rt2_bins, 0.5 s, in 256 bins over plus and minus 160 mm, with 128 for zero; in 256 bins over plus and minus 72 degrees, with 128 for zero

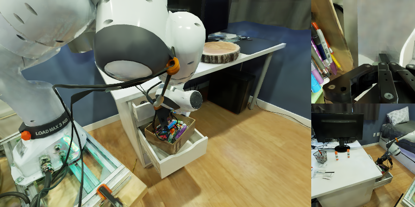R 490 -8 -94, 24 78 -57, 20 54 82, 0. Camera -26 -501 438, 57 58 -58, 67 -74 -9

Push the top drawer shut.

0 141 160 128 128 128 128 255
